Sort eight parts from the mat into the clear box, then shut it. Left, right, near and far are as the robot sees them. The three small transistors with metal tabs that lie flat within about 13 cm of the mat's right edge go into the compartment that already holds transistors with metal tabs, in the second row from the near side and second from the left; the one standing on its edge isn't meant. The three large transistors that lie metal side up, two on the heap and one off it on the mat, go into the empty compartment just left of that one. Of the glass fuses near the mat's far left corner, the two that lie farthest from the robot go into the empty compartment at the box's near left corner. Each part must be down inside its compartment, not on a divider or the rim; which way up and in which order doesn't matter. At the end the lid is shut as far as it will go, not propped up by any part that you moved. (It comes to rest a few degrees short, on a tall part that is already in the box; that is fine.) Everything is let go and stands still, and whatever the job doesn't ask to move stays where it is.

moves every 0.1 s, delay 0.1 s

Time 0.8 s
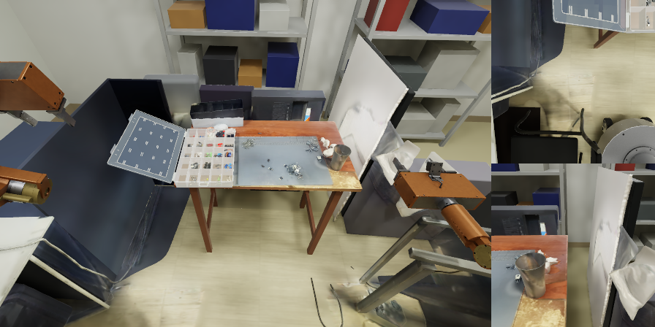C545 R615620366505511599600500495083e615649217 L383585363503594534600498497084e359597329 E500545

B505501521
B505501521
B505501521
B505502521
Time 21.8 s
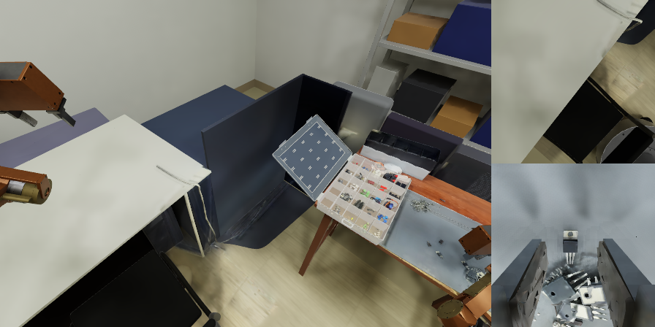C546 R671677320501600501600499504023e614645272 L389584362503594534600498497084e366596328 E500545

R501509500
R501507499
R500506499
R500506500500501500500
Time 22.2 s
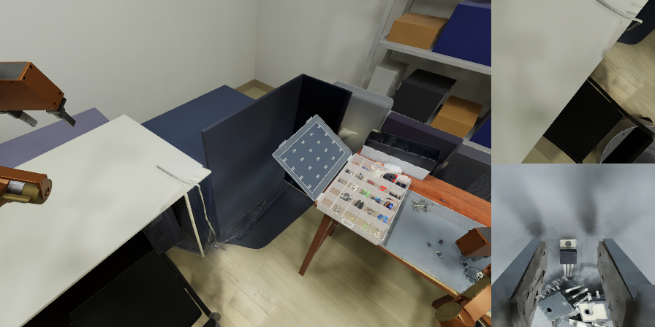C546 R671680320501600501600499504023e613645271 L389584362503594534600498497084e366596328 E500545

R501505500
R501505500
R501504500
hold
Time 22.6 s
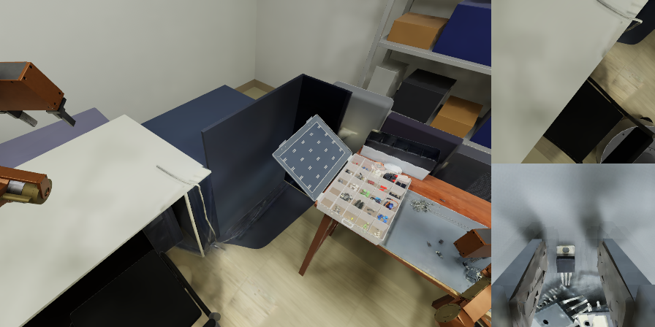C546 R671681320501600501600499503023e612645271 L389584362503594534600498497084e366596328 E500545

hold
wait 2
R499503499500501501500
R499505498
R500506498
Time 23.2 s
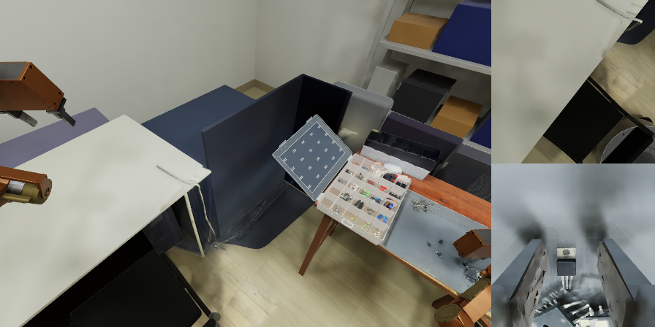C546 R671683320500600501600500503023e612645271 L389584362503594534600498497084e366596328 E500545

R500506499
R500505499
R500503500
R500502500500500500485
